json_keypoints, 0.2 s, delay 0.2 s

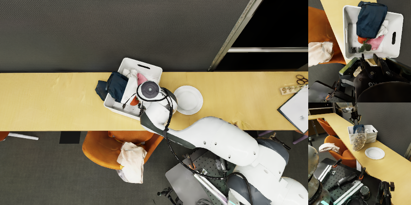R 761 207 266, 28 0 -96, 64 -74 19, 40. Camera 455 310 1182, 26 -15 -95, -51 -86 -1
{"arm": {"points": [727.1, 207.0, 380.8, 741.7, 229.8, 260.1, 780.4, 185.1, 271.4]}}

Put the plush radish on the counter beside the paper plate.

{"arm": {"points": [730.3, 209.5, 380.4, 745.3, 233.1, 259.9, 782.5, 187.0, 270.5]}}
